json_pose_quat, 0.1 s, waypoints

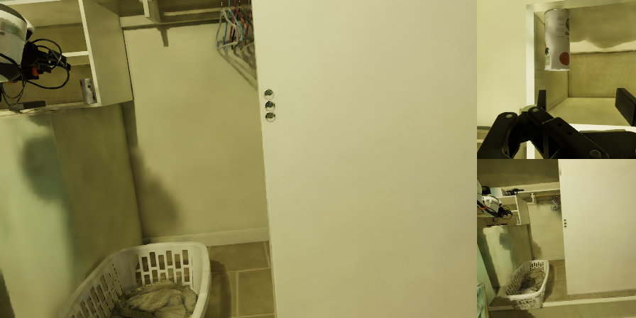R 627 -461 950, 49 -80 -34, 85 53 -1, 73. Camera -591 -85 856, 70 -67 -24, -71 -70 -9
{"arm": {"position": [0.627, -0.461, 0.950], "rotation": [0.502, 0.396, 0.715, -0.282], "gripper": 0.073}}

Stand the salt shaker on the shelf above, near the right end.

{"arm": {"position": [0.652, -0.487, 0.916], "rotation": [0.456, 0.494, 0.652, -0.350], "gripper": 0.068}}
